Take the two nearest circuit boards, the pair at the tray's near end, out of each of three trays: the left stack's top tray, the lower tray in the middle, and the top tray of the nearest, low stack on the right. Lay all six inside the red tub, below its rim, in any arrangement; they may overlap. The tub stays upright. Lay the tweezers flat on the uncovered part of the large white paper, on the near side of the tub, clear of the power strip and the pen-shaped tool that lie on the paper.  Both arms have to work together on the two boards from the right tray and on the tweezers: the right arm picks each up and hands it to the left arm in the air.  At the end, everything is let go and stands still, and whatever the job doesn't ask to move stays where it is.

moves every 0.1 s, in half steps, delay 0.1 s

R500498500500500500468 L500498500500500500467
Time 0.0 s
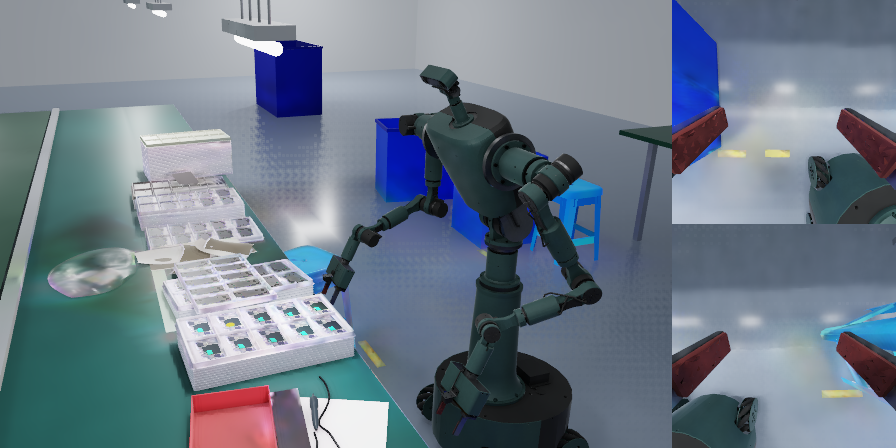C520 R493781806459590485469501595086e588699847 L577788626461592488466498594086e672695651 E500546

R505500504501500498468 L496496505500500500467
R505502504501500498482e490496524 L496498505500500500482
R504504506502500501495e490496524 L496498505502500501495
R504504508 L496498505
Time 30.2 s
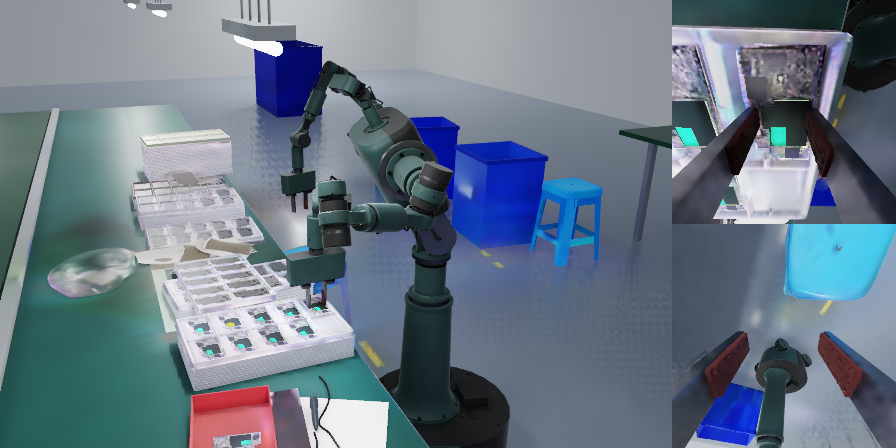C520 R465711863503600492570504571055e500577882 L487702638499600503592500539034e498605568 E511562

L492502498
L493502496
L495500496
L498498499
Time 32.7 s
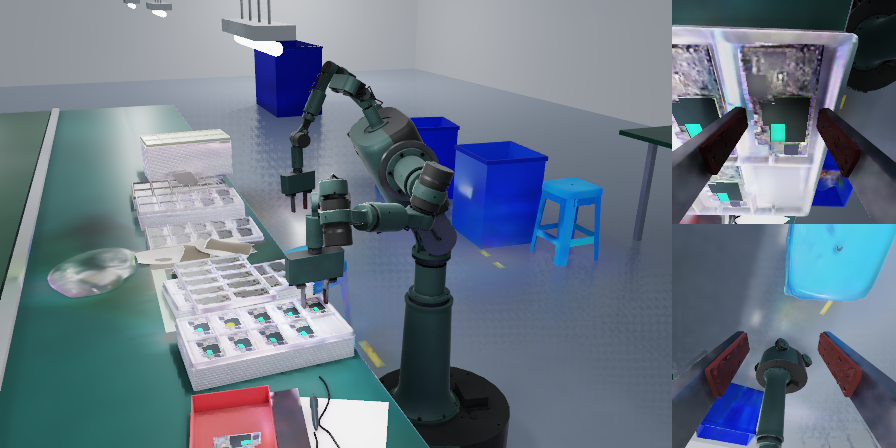C520 R465711863503600492570504571055e500577882 L486701637499600503592500539054e499604568 E511562

L500506500
L500506500
L500506500
L500506500
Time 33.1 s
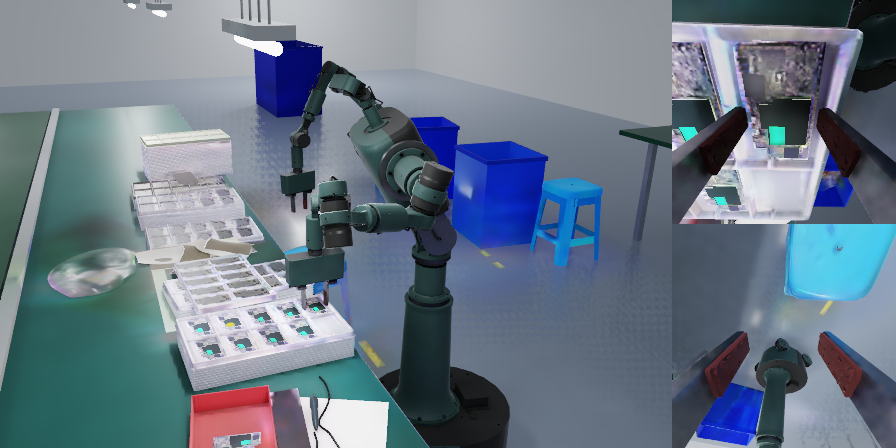C520 R465711863503600492570504571055e500577882 L486702637499600503592500539054e499605568 E511562

L500504500
hold
hold
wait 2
L502502501501500498460
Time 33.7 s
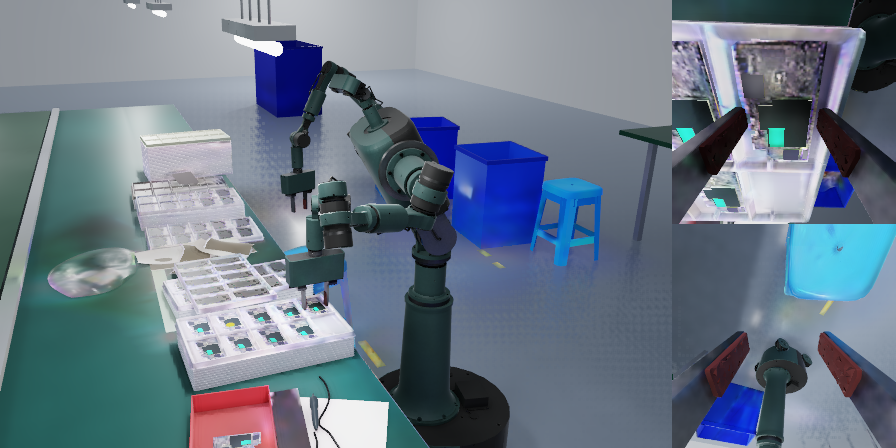C520 R465711863503600492570504571055e500577882 L486702637499600503592500539054e498605568 E511562

L502502501501500498460
L502502501500500500460
L501502503500500500460
L500502500500500500460
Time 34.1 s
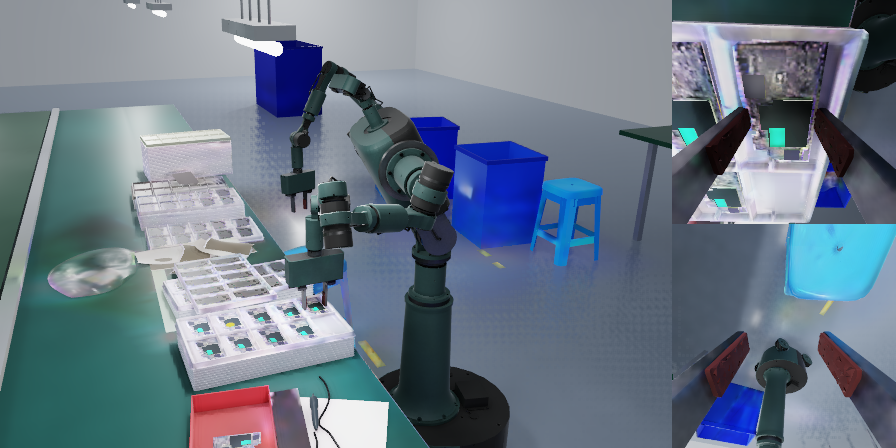C520 R465711863503600492570504571055e500577882 L486702637499600503592500540049e499605568 E511562

L500490500
L500478500
L500472500
L500472500
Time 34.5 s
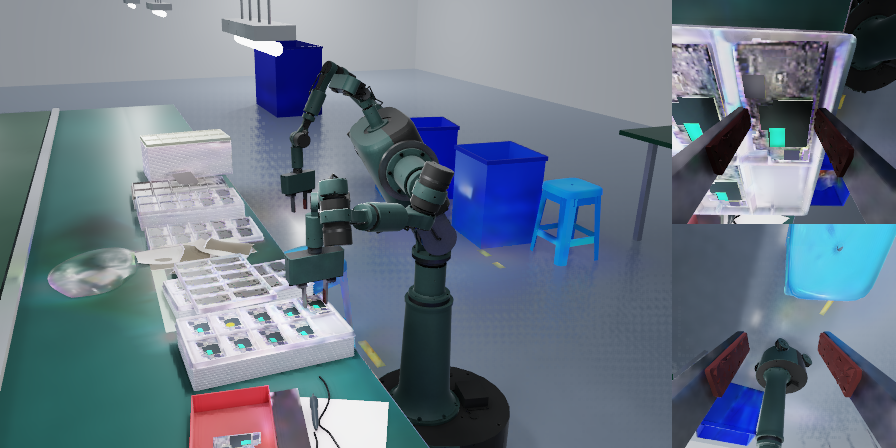C520 R465711863503600492570504571055e500577882 L486699637499600503592499540049e499603568 E511562

L500474500
L500474500
L497472501
L497478501
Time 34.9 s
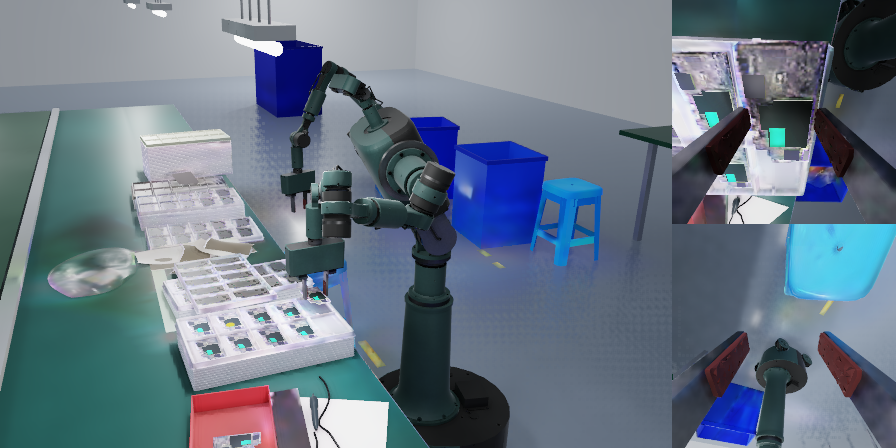C520 R465711863503600492570504571055e500577882 L487693638500600503592499539049e500599568 E511562

L500492500
hold
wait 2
L492500498e501502498
L474500489500492500490e504504495
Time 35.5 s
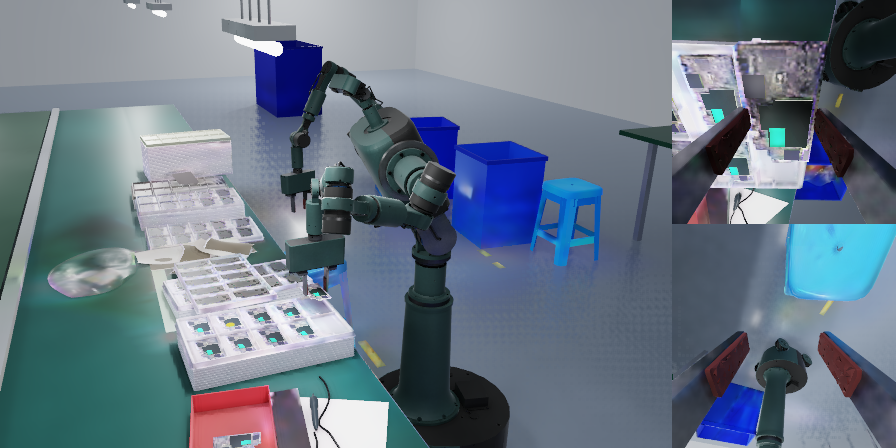C520 R465711863503600492570504571055e500577882 L486692637499600502592500539049e501598567 E511562

L450500479502480501490e508508490
L430502464501472503490e511512485
L414502447499464502490e512516483
L405500429499458502490e515518480
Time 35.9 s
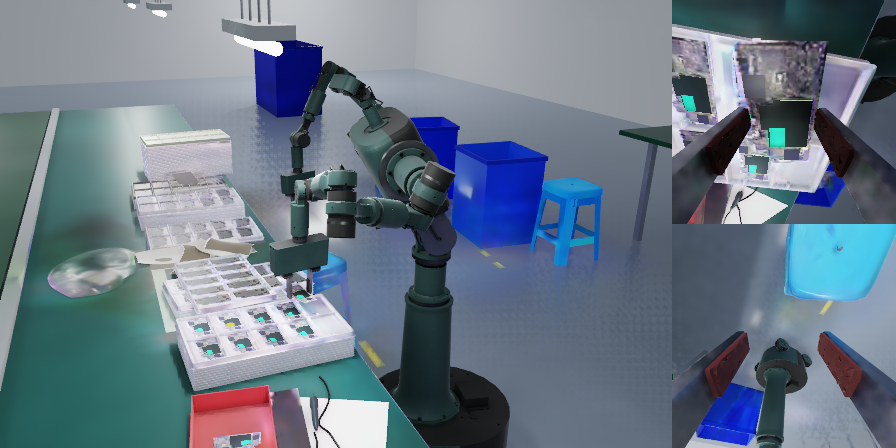C520 R465711863503600492570504571055e500577882 L471691630497600503582501557049e504600564 E511562

L401502409501454503490e520520477
L404504387502450501490e523522474
L414504365501446498490e525522475
L431506351501446498490e527522475
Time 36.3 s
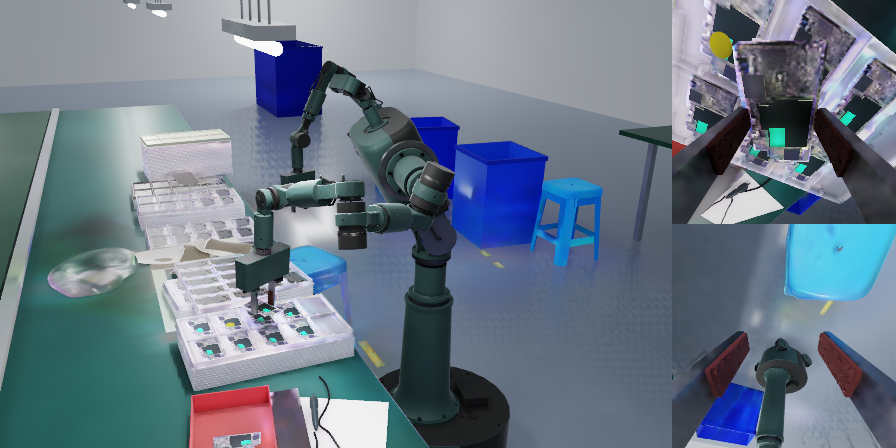C520 R465711863503600492570504571055e500577882 L449691605495600502555501584049e508604559 E511562

L448508342500446500490e529522476
L467508336500446500490e529522476
L485508338501448498490e528520480
L504508346501452498490e525518481
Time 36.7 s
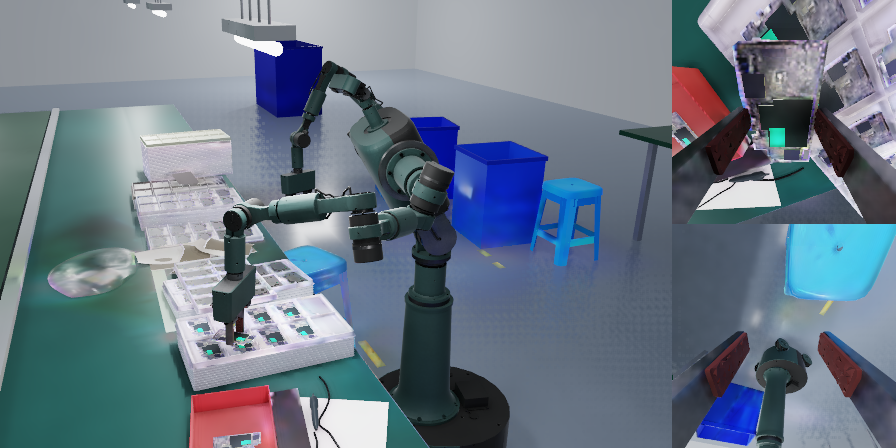C520 R465711863503600492570504571055e500577882 L441692570495600500517501599049e514608555 E511562

L514508359503458499490e525518483
L523506377501464498490e521516486
L528506402501470498490e516512488
L523506428500478500490e513508492
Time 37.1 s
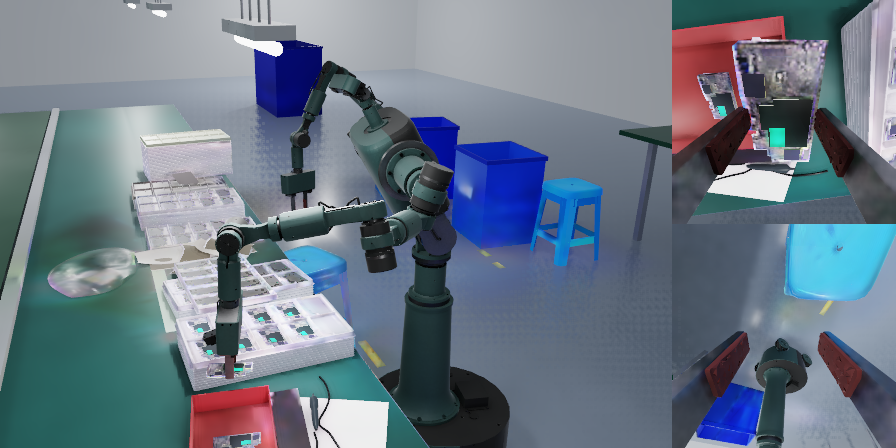C520 R465711863503600492570504571055e500577882 L445693543496600500489500599049e519611552 E511562

L513504460500488500490e506504496
L504502487e500502500
hold
hold
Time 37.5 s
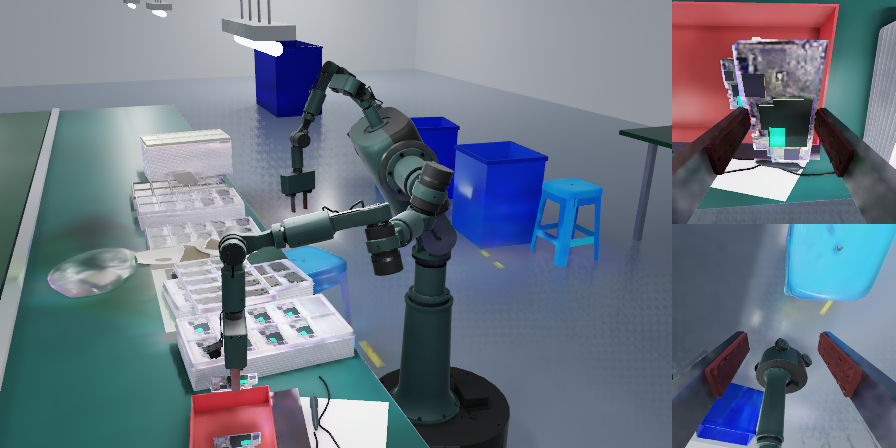C520 R465711863503600492570504571055e500577882 L447694537496600500482500598049e520613551 E511562

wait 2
L497546501e488516505
L497632501e475548511
L504648499e473558512
L510578501e487532506
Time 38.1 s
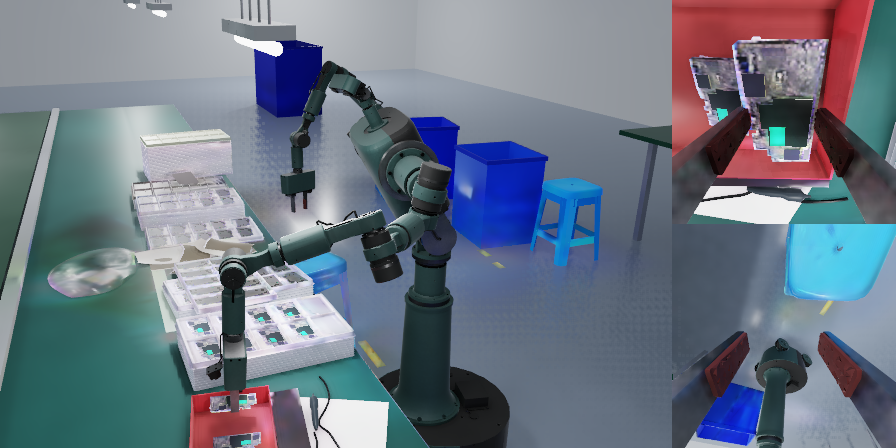C520 R465711863503600492570504571055e500577882 L448715537497600500483500598049e518617552 E511562

L504516501
hold
hold
hold
L498498499500500500514
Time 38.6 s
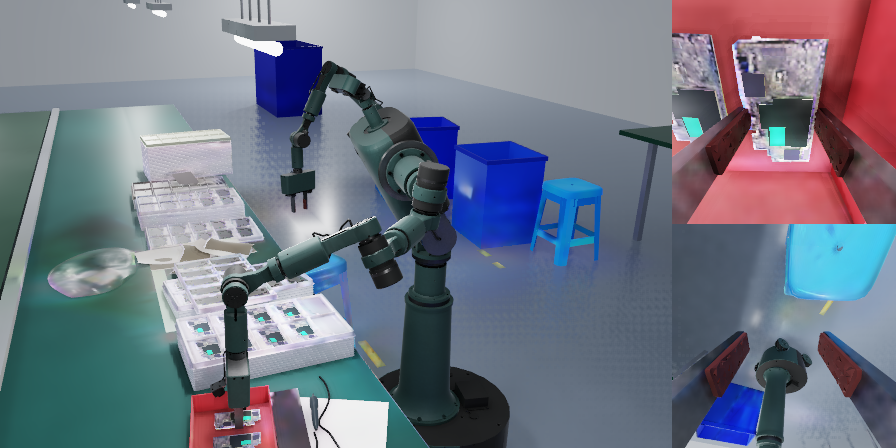C520 R465711863503600492570504571055e500577882 L448717537497600500483500598049e517620552 E511562

L500498500500500500506
L499486502
L498474499
L498472499
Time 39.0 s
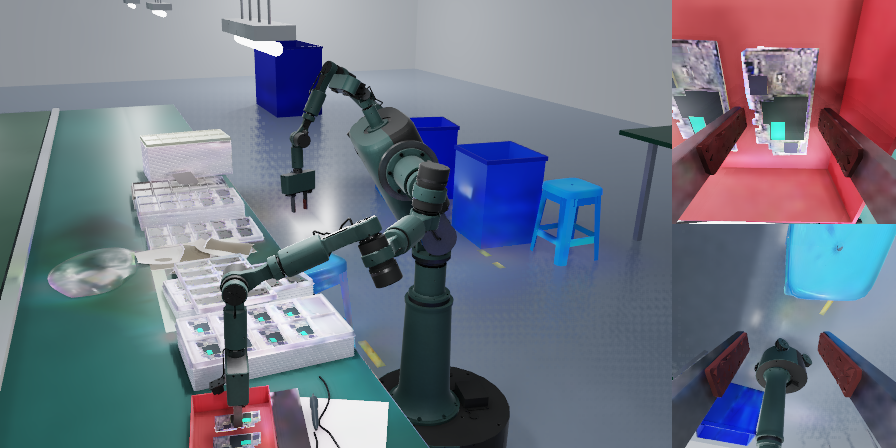C520 R465711863503600492570504571055e500577882 L447714537497600500483500599055e517619552 E511562

L500472500
L500472500
L498472499
L498472499
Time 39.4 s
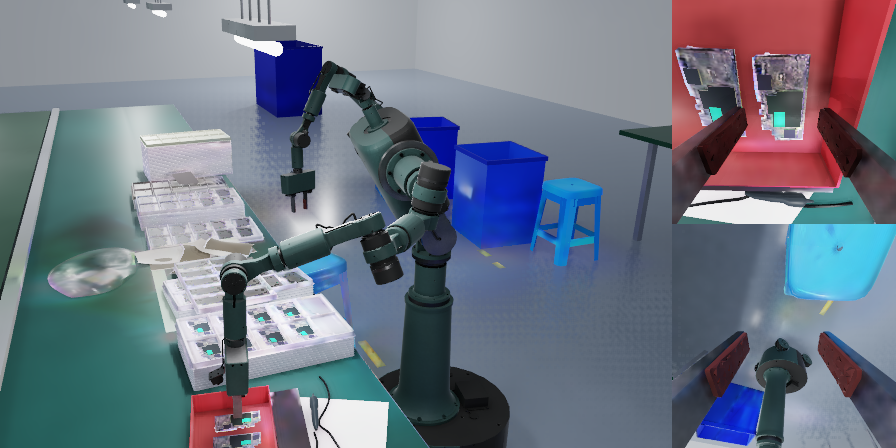C520 R465711863503600492570504571055e500577882 L447708537497600500483500599055e518617551 E511562

L500480500
L500480500
L500474500
L498470499
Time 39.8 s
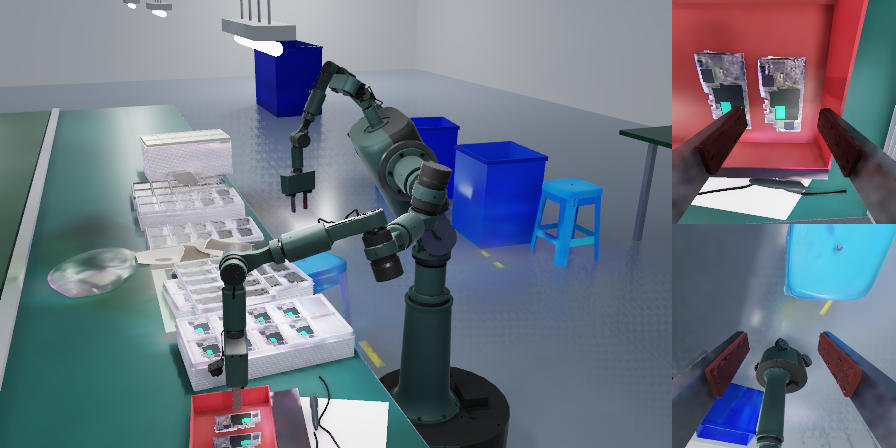C520 R465711863503600492570504571055e500577882 L447703537497600500483500599055e519615551 E511562

L498472499
L498472499
L498472499
L500472500
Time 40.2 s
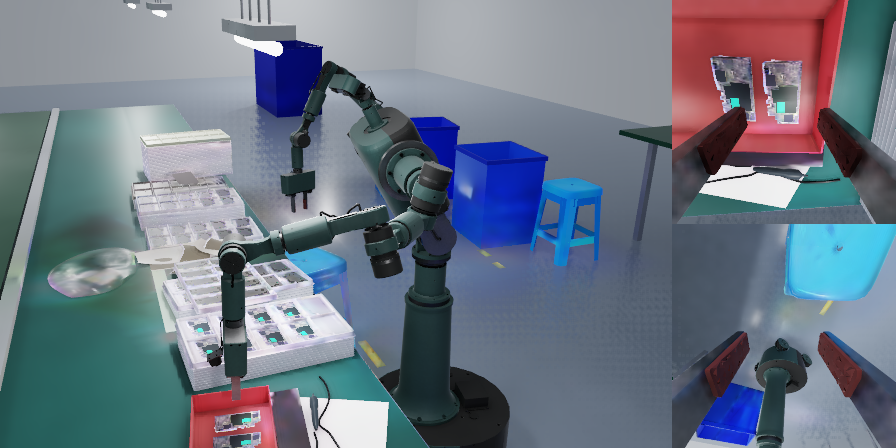C520 R465711863503600492570504571055e500577882 L447697537497600500483500599055e520613551 E511562

L500478500
L498488499
hold
hold
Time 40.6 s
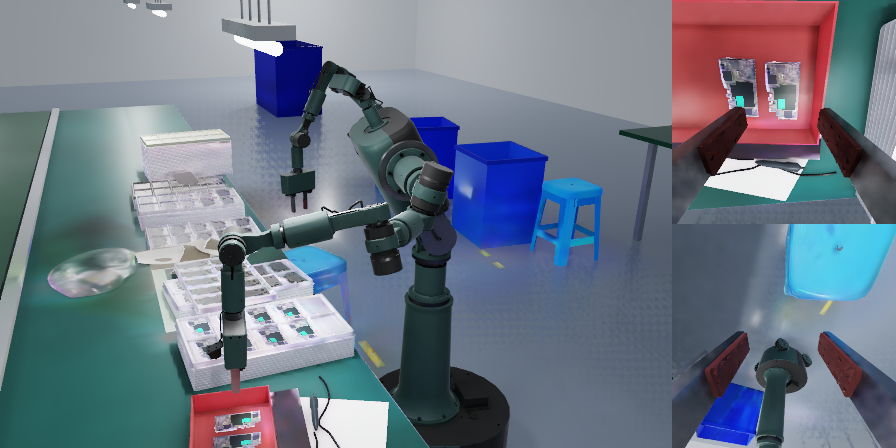C520 R465711863503600492570504571055e500577882 L447694537497600500483500599055e520612551 E511562

hold
L492498510e492498504
L470492541500508500500e477494512
L444486583497520501500e458488524
L425480627497530503500e441482538
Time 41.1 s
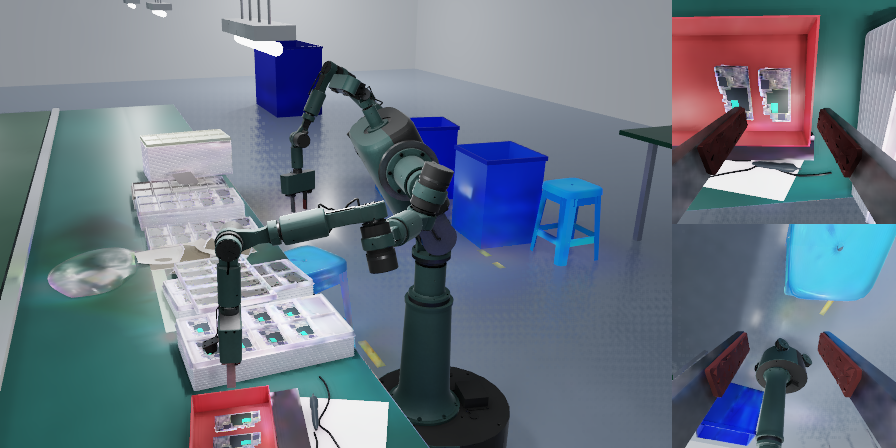C520 R465711863503600492570504571055e499577882 L441692545496600499489501599055e515610555 E511562

L418480667497536503500e428478552
L423482704497542503500e419476568
L438486734497548503500e414476581
L465490756497552503500e414478596
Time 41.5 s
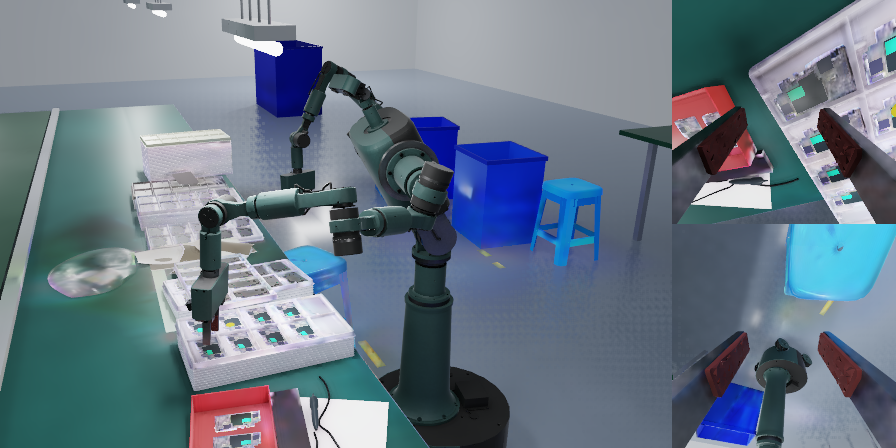C520 R465711863503600492570504571055e499577882 L425688588493600498520503598055e499606569 E511562

L499498769497554501500e420482609
L533506767499556497500e427486619
L566514755499556496500e438490625
L596520735499552496500e451494625
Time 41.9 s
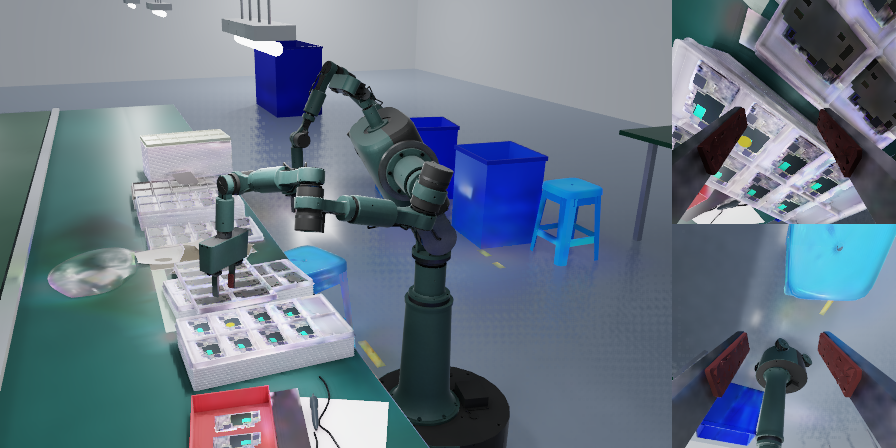C520 R465711863503600492570504571055e500577882 L431689646493600500558504582055e484602592 E511562

L616522706497550495500e463498620
L625522673497546495500e474500613
L622522636497538495500e485502598
L607518599499532496500e493502580
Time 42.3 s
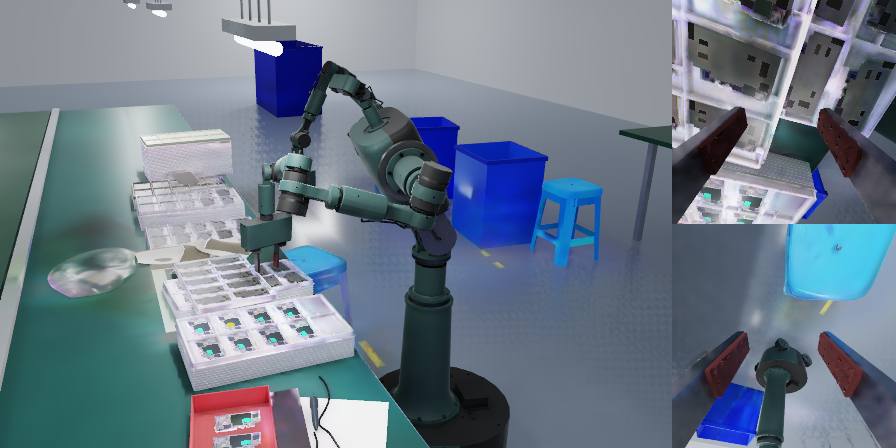C520 R466711864503600492571504571055e500577882 L457694685498600500582502558055e477602615 E511562

L583514569499524496500e498502558
L547508536499512497500e499502535
L517504512e500502513
L503500503
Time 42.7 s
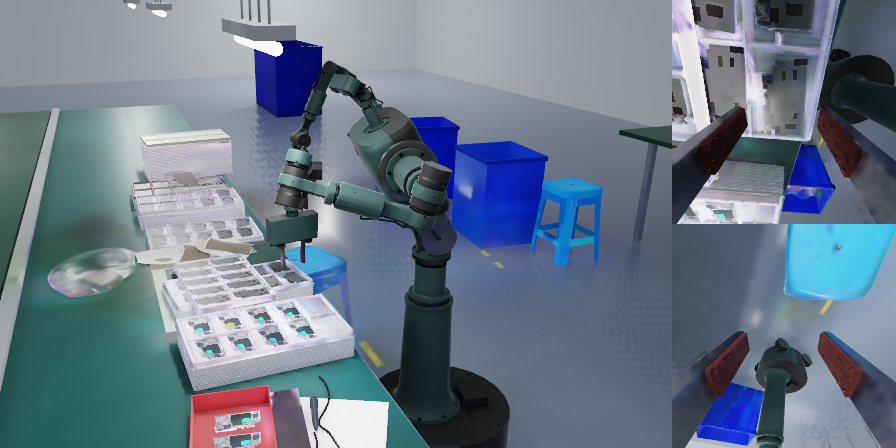C520 R466711864503600492571504571055e500577882 L469696695500600500588500548055e476603626 E511562

hold
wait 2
L493522508497500497500e498516518
L486560523492498493500e496544553
L489566526492496493500e498546558
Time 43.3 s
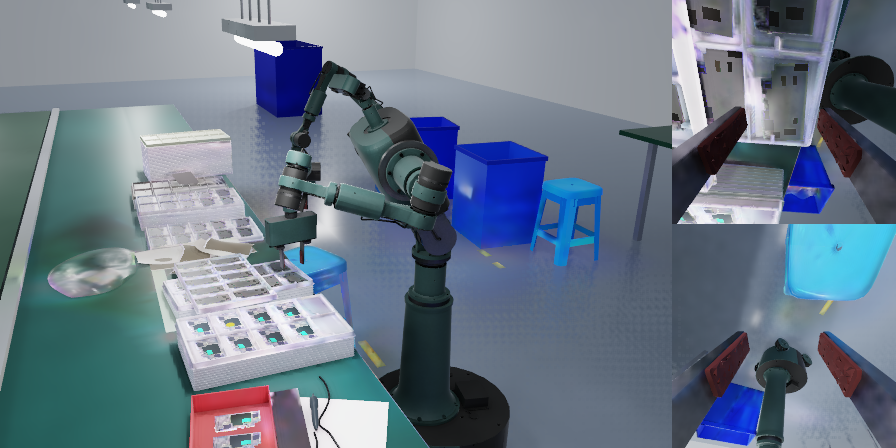C520 R465711863503600492570504571055e500577882 L467701697502600498587499549055e476605629 E511562

L500532513496498494500e501522530
L505506504
hold
hold
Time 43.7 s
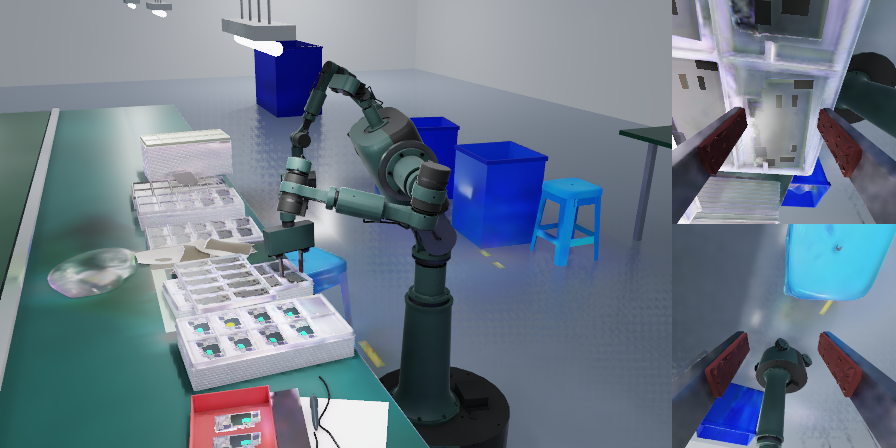C520 R466711864503600492571504571055e500577882 L467706699505600496587498550055e476610634 E511562

hold
L498502499
L496504499
L496504499
L498504499
L500504500
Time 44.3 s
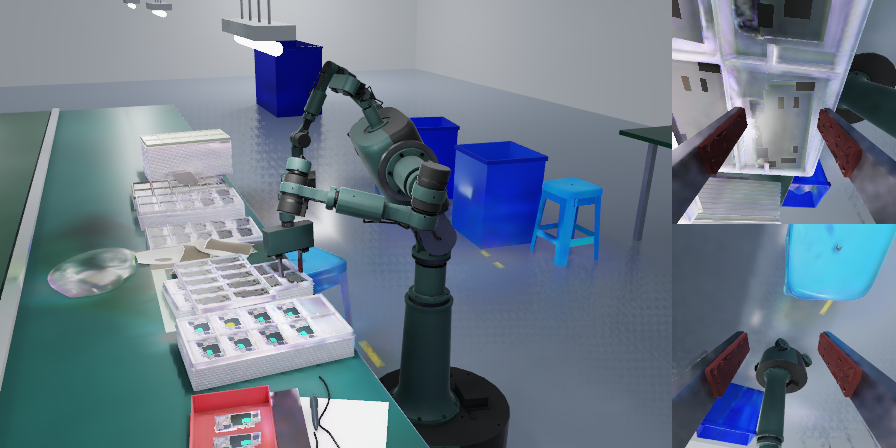C520 R466711864503600492571504571055e500577882 L467706699505600496587498549055e476610634 E511562

L501504498
L498506499
L498506499
L501506498
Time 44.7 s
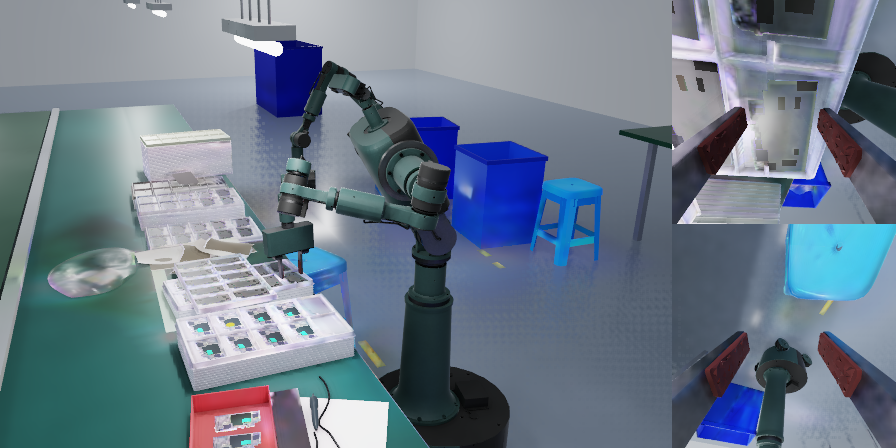C520 R466711864503600492571504571055e500577882 L466707698505600496587498550055e476610634 E511562

L500504500
L500504500
L500506500
hold
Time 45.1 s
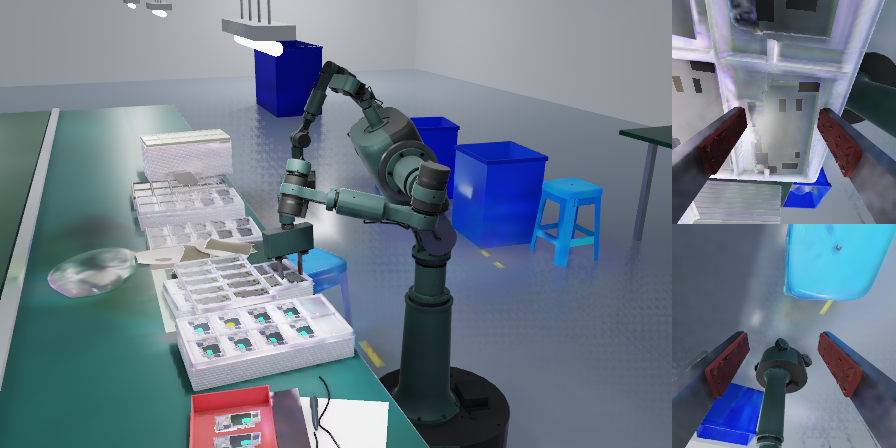C520 R466711864503600492571504571055e500577882 L466708698505600496587498549055e476611634 E511562

hold
hold
hold
L500500500500500500460
L500500500500500500460
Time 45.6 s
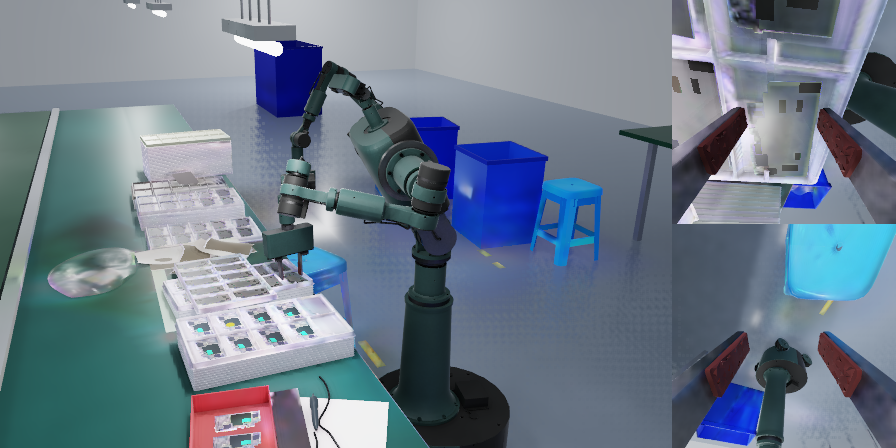C520 R466711864503600492571504571055e500577882 L466708698504600496587499550047e476611634 E511562

L500500500500500500460
L500500500500500500460
L500500500500500500460
L500488500
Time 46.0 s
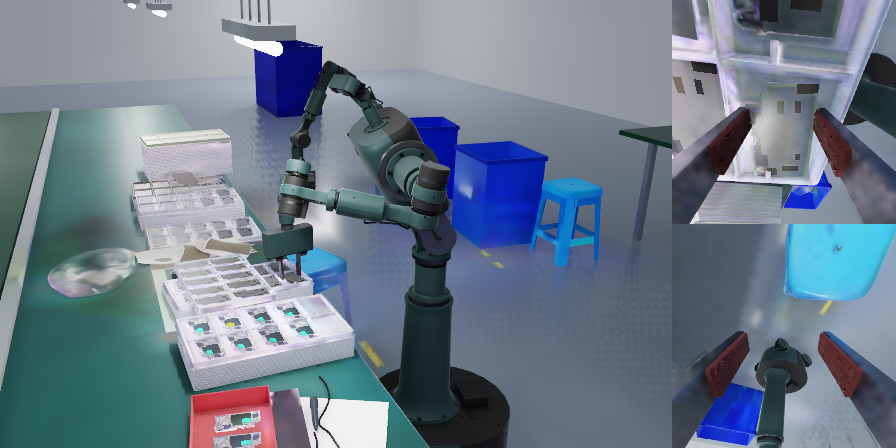C520 R466711864503600492571504571055e500577882 L466708698504600496587499550047e476611634 E511562

L500476500
L500472500
L498472499
L498472499
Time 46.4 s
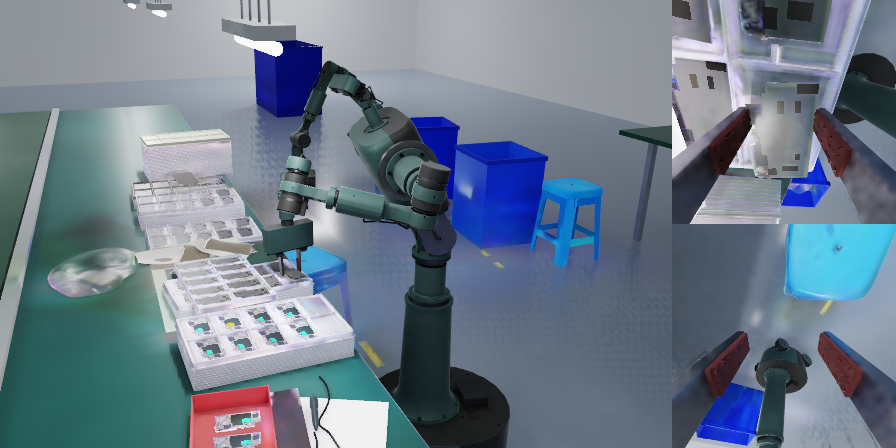C520 R466711864503600492571504571055e500577882 L466703698504600496587498550047e476608634 E511562

L500472500
L500472500
L498478499
L498490499
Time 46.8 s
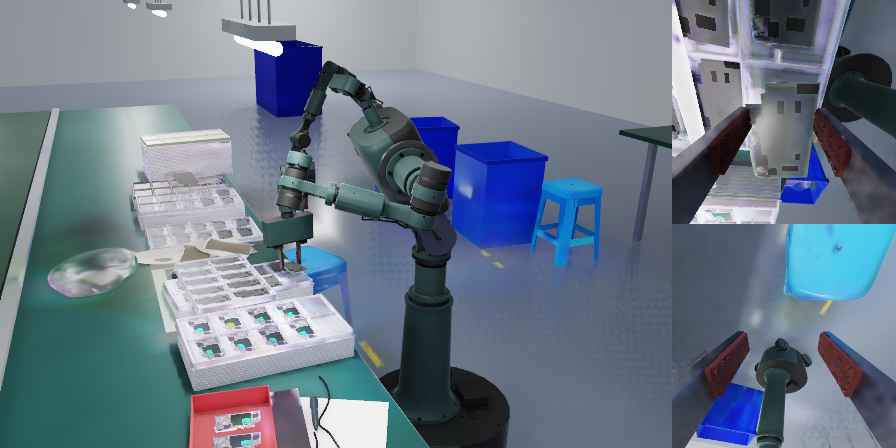C520 R466711864503600492571504571055e500577882 L466698698504600496587498550047e476606633 E511562

hold
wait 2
L490496497502498501490e500500494
L466490487506494502490e498502474
L433480468510486503490e496508448
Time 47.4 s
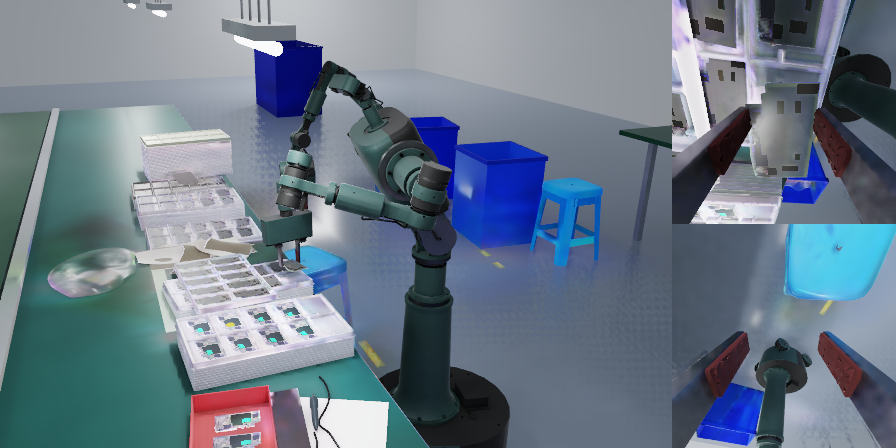C520 R466711864503600492571504571055e500577882 L463697697504600497586498551047e476606629 E511562

L403474443513478506490e497514423
L381470413517470507490e500518401
L369470380517464507490e510524385
L363472338516460509490e521530375
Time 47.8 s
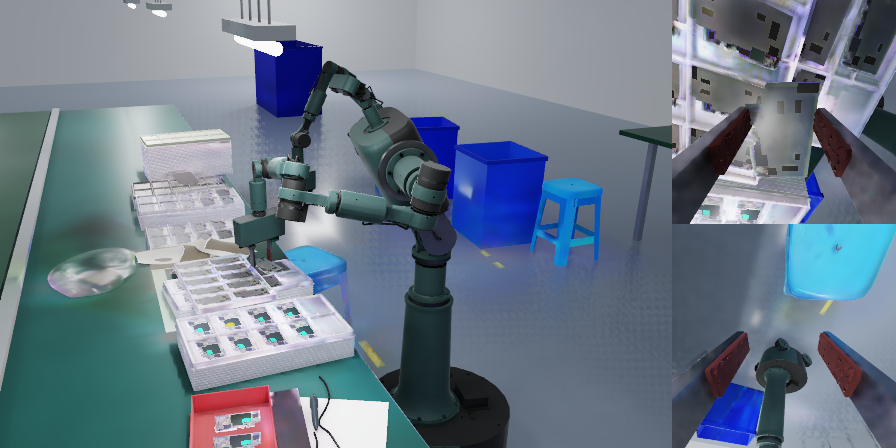C520 R466711864503600492571504571055e500577882 L438690679498600509574495568047e478609610 E511562

L371480295514456509490e536534362
L390488255511450510490e552536363
L420498220508448509490e569538364
L458508199504448508490e583538373
